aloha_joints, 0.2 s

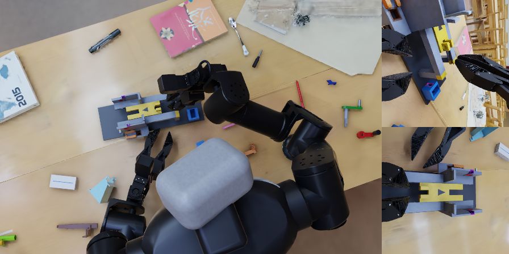R joints -23 -23 43 -117 34 63 80, 391 -15 110, 8 49 -87, 99 -15 0, 13. L joints 31 25 -21 -116 2 10 -10, 316 38 42, 69 -59 -42, -65 -76 0, 28. Camera 96 24 1403, 15 -6 -99, -35 -94 0
[0.542, 0.428, -0.370, -2.032, 0.044, 0.167, -0.166, 0.30, -0.408, -0.393, 0.750, -2.045, 0.602, 1.102, 1.393, 0.15]

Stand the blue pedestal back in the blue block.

[0.542, 0.428, -0.370, -2.032, 0.044, 0.167, -0.166, 0.33, -0.408, -0.393, 0.750, -2.045, 0.601, 1.102, 1.392, 0.13]
